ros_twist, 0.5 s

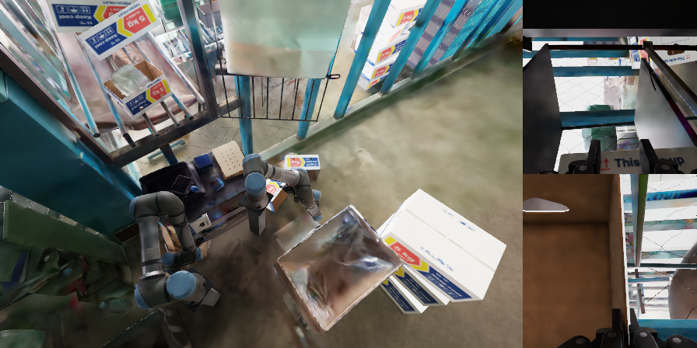R -7 -642 236, 96 28 -9, 10 0 100, 7. L 212 9 414, -7 -99 -8, 0 8 -100, 36. Camera -371 214 2070, 27 -41 -87, -84 -54 0

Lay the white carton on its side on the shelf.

right_twist: {linear: {x: 0.027, y: -0.003, z: 0.003}, angular: {x: 0.00, y: -0.06, z: -0.08}}
right_gripper: {position: 0.006}
left_twist: {linear: {x: 0.000, y: 0.000, z: 0.000}, angular: {x: 0.00, y: 0.00, z: 0.00}}
left_gripper: {position: 0.036}
